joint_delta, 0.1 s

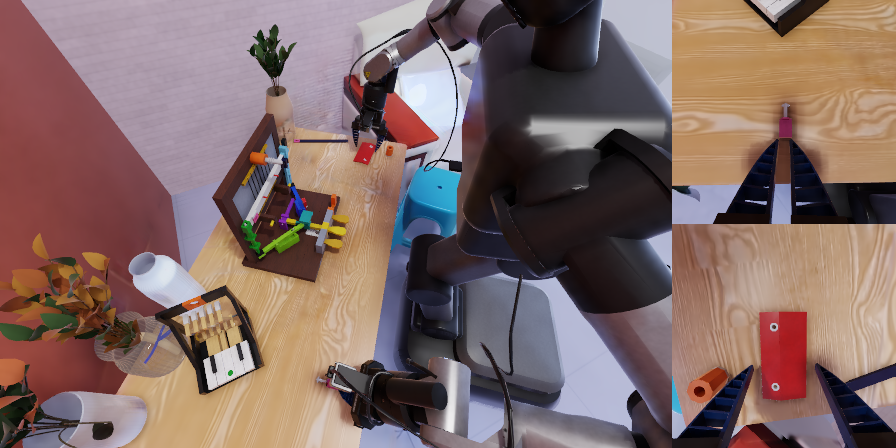R joints -43 -77 77 -63 56 -48 -15, 307 -458 30, 3 26 -96, 99 -13 0, 79. L joints 44 47 5 -119 40 31 88, 217 405 53, 57 -3 -82, -5 -100 0, 14. Camera 220 458 796, 13 -55 -83, -97 -22 -1

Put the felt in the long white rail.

R504517501517500506496502 L500500500500500500500499
